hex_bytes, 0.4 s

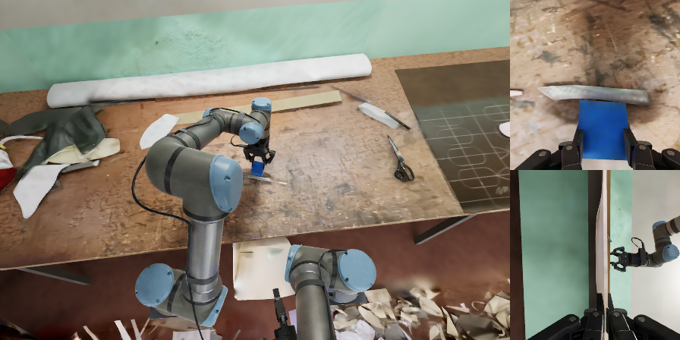R 56 1069 110, -20 -2 98, 0 -100 -2, 4. L -6 1007 622, -7 95 -29, -98 0 22, 44. Camera 1039, -2 86 51, 100 2 0

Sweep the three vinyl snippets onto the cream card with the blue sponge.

800800800800800800FFFA3B86B8BE92C7FE40AF56
